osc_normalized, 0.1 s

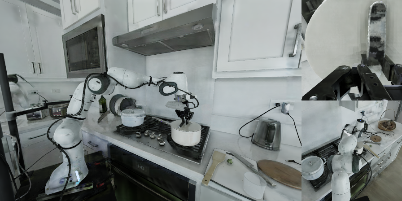R 668 -327 182, 26 2 -97, -8 100 0, 23. Camera 61 -819 459, 54 83 -16, 84 -55 -1

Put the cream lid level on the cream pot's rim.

[0.006, -0.003, 0.008, -0.001, -0.012, 0.000, -0.31]
